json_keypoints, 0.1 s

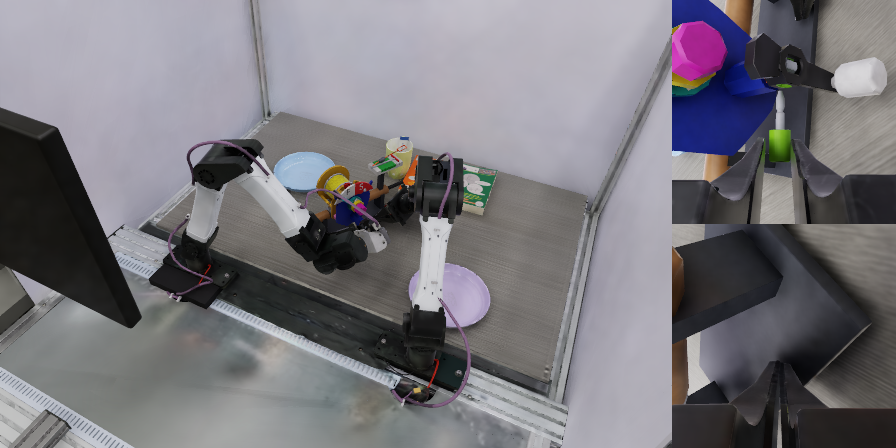R 393 -33 21, 24 72 -66, -6 -66 -75, 0. L 219 -25 93, 96 -5 -28, -26 -59 -76, 11. Camera -623 -412 1006, 65 33 -69, 45 -89 0
{"right": {"points": [363.5, -119.2, 99.9, 393.2, -26.7, 28.7, 392.0, -40.0, 13.8]}, "left": {"points": [104.1, -18.8, 127.1, 215.2, -34.4, 81.6, 223.1, -15.9, 105.4]}}

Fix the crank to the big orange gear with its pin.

{"right": {"points": [361.5, -121.3, 84.3, 390.3, -32.9, 7.8, 388.7, -46.9, -6.4]}, "left": {"points": [103.4, -21.5, 135.5, 213.7, -34.5, 89.0, 219.7, -23.2, 104.4]}}
